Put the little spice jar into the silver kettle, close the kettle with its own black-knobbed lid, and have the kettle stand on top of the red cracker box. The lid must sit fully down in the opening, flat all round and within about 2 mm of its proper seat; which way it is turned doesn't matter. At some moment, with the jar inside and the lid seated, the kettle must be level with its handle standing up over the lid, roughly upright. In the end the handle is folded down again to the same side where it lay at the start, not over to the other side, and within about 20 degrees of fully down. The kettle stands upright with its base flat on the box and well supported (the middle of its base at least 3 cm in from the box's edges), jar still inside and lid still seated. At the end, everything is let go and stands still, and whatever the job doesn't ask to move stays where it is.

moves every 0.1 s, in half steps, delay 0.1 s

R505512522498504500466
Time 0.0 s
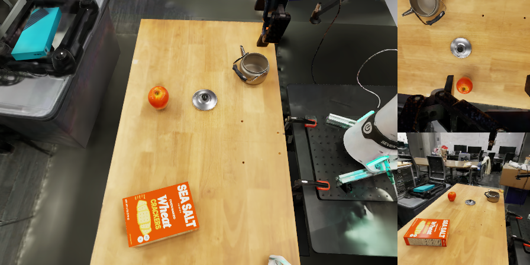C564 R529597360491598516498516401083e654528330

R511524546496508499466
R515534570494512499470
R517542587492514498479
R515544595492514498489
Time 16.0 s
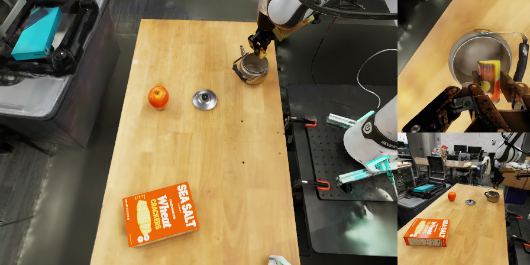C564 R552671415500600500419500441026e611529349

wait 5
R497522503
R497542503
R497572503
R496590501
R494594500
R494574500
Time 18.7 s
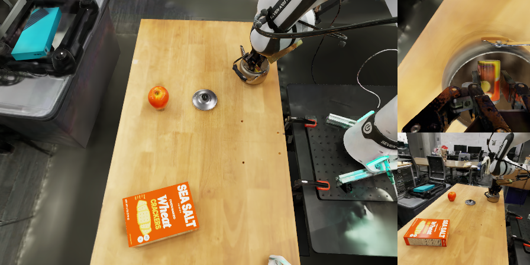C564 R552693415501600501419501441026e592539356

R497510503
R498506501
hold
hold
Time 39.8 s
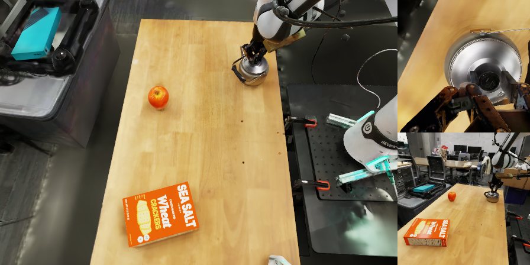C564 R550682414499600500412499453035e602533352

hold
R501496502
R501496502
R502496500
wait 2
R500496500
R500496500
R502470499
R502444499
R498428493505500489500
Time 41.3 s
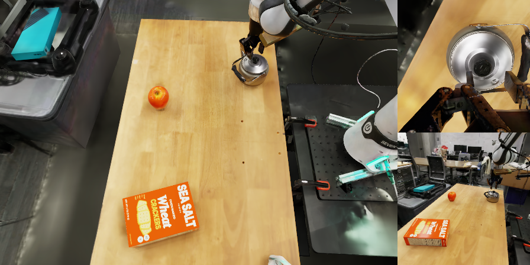C564 R548673414508600504413509451040e605531349

R443514465527504451500
R440524475529504450500
R440528483531504450500
R457522498526504461500
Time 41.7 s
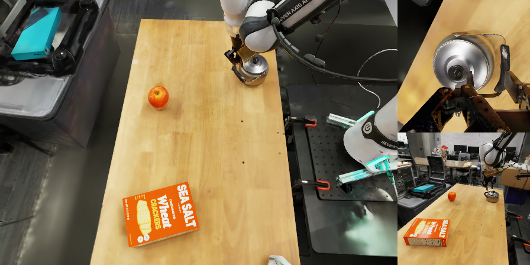C564 R539674406529595513418531453040e596534346

R460518502525504465500
R467510506524504469500
R469504507524504469500
R474500506523504475500
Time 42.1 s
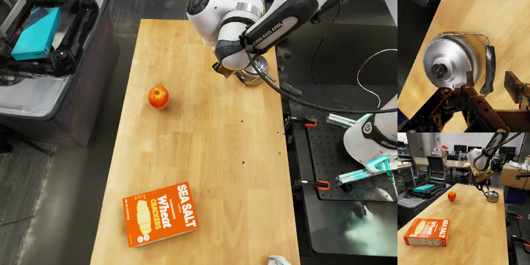C564 R533678403543588520424547455040e583542343

R480502507522502477500
R487504509522502479500
R491506510519502480500
R493506511519502480500
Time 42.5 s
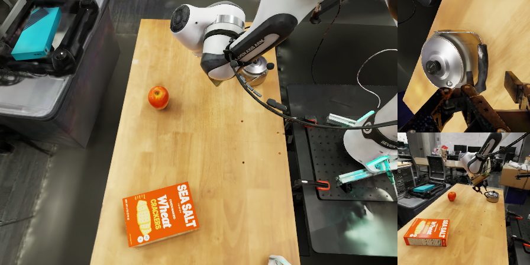C564 R530680402551583524429556458040e576547341

R493504511519502480500
R491504510521502481500
R493498511520502485500
R495494511517502490500
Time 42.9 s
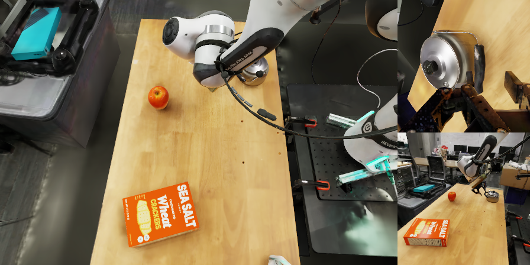C564 R529683401557578527433563460040e572552340

R497488512514502493500
R499482512514502495500
R501480513514502495500
R501480511514502495500
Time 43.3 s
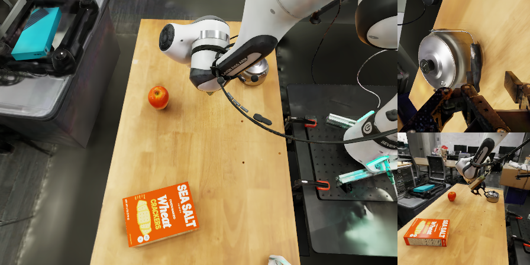C564 R529684402559576528435565461040e569555340

R502486507511500497500
R501492502507500498500
hold
hold
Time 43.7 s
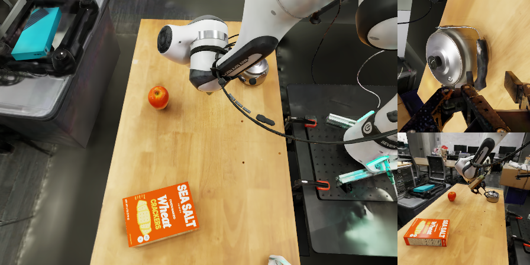C564 R529682403560573532436568465040e569555339

hold
hold
hold
R504506499500496500491
R511510499500494500491
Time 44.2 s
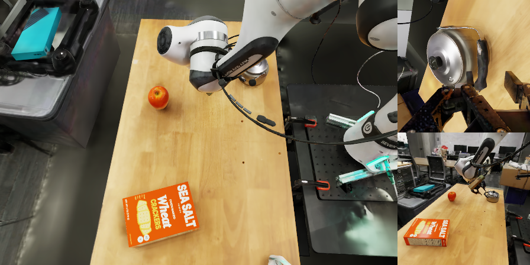C564 R529681403560573532436568465039e569555339

R519520499498488501494
R527530499498484501500
R529536501497486503500
R526534502497490503500
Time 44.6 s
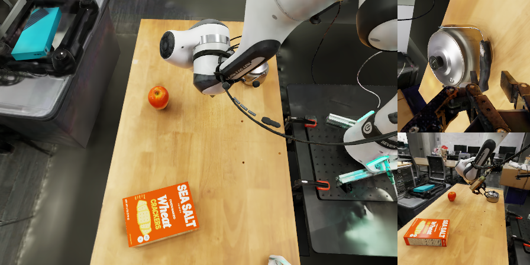C564 R531683404560572535438570463031e569555339

R522530503497494505500
R514520503497496505500
R511518507499498506500
R510520509499498506500
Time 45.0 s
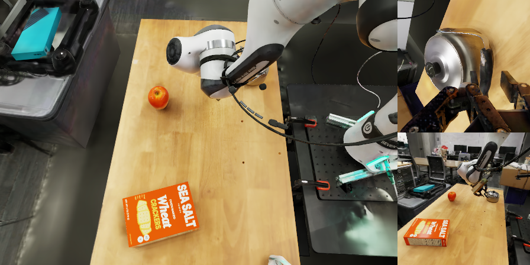C564 R534686403560572536440570461031e569555339

R512522511499498506500
R510520511499498506500
R510520511499498506500
R510520511499500506500
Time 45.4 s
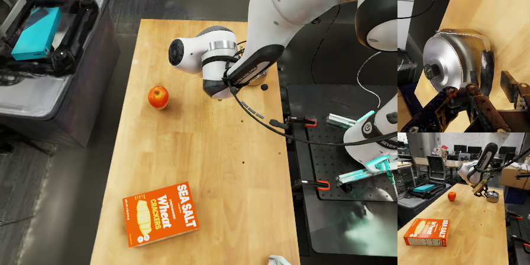C564 R535688404560572536440570461031e569555339

R508516508499500506500
R506514508499500506500
R502512507499498506500
R503510505499498506500
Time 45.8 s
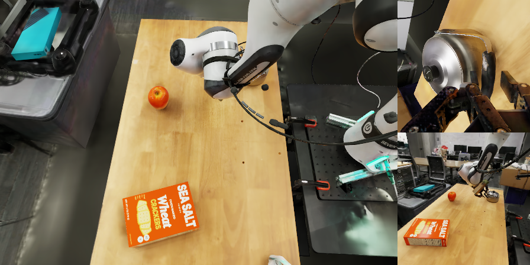C564 R536689405560572536440570461031e569555339

R501510504499498506500
R503506503
R503504503
hold
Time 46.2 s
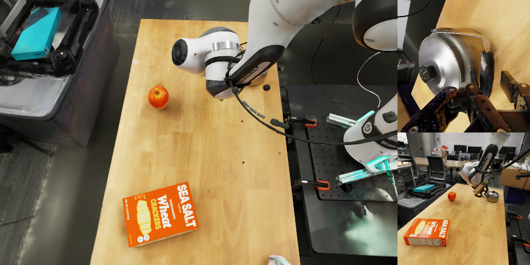C564 R536690405558573536439568461031e569555339

hold
R500496498
R500496498
R500496498
R500496498
R500496498
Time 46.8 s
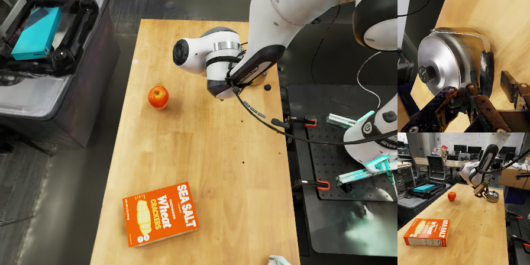C564 R536691406558573536438568460031e569555339

R500496498
hold
hold
hold
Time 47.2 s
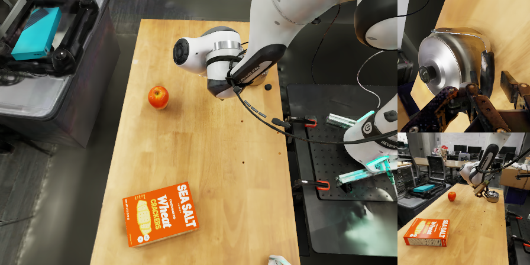C564 R536690405557573536438568460031e569555339

hold
hold
R500500500500500500468
R500500500500500500468
R500500500500500500472
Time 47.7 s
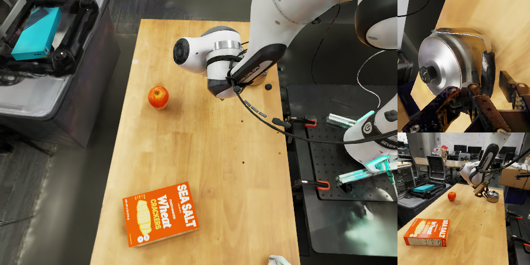C564 R536690406557573536438568460023e569555339

R500504498500502500481
R500504498500502500482
R500504498500502500482
R500504498
R500504498
R500504498
R500504498
R499496498495500505490
R499488498491500512490
R497472495484500523490
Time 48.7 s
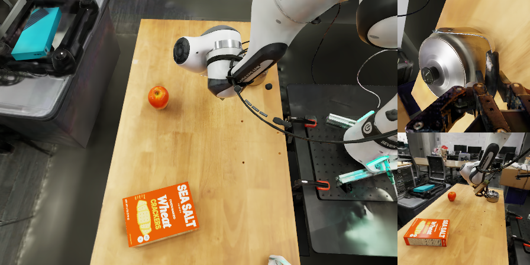C564 R536690406557574536438568460018e570554340

R495456495477500533490
R496430491471500540490
R498406485466498545490
R496382474465496547490
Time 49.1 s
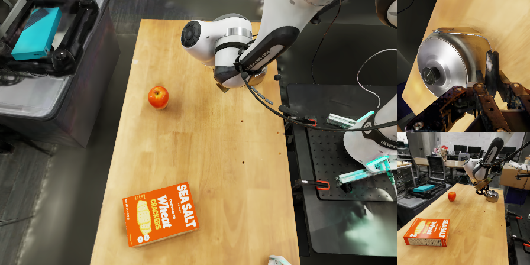C564 R535687407547583530429555457018e577547342

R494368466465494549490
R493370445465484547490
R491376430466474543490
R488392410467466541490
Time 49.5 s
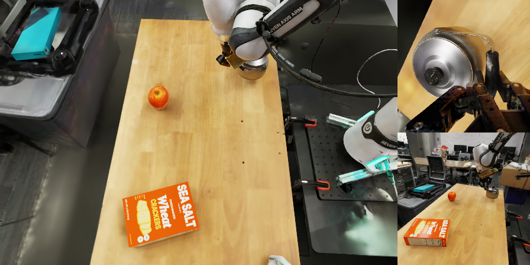C564 R533671404527595517420532450018e595535344

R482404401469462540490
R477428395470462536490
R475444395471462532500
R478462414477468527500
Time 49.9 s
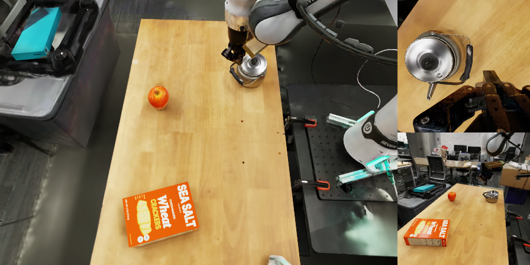C564 R530658391508600505425509435000e612528342

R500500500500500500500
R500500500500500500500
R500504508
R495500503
